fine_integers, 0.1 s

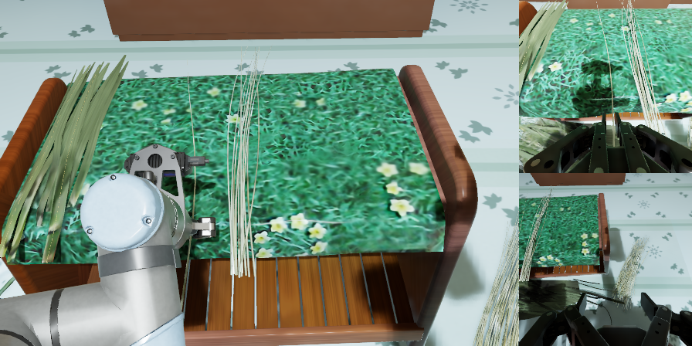R 378 -293 244, 48 1 -88, 0 -100 -1, 87. L 478 190 51, 57 4 -82, 6 -100 -1, 18. Camera -15 8 662, 71 7 -70, 6 -100 -5
37809,-29312,24447,-30356,-38,-7679,8750,47809,19008,5079,-29696,-896,-9406,1767

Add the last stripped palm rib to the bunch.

37810,-29311,24446,-30356,-39,-7678,8760,50176,18365,648,-29703,-918,-9369,1793
